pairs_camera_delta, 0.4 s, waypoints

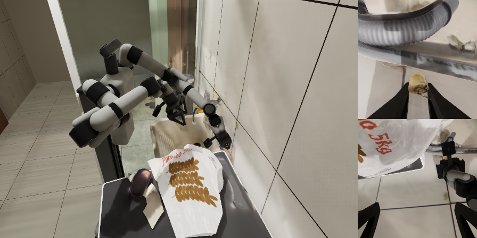R 24 -7 980, 55 72 42, 10 -56 82, 89. L 273 155 1230, 42 70 58, -20 -56 81, 22. Camera 1107, 0 -83 -56

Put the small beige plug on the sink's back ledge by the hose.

L: position x=-1 y=+14 z=+9 rotation rx=+0.0 ry=+0.0 rz=+0.3 grip=-6
